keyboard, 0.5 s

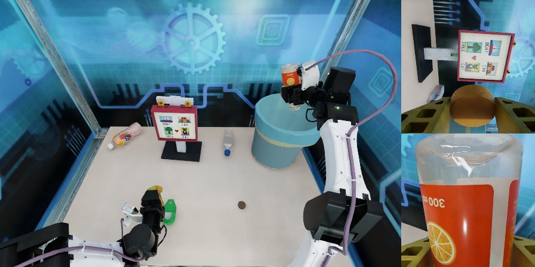R 325 380 598, -18 23 96, 95 -21 23, 53. L -165 629 321, -2 0 100, -7 -100 0, 38. Camera 807, -1 72 69, 100 1 0

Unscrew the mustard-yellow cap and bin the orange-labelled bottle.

R> f1 s1 x39 L> x38
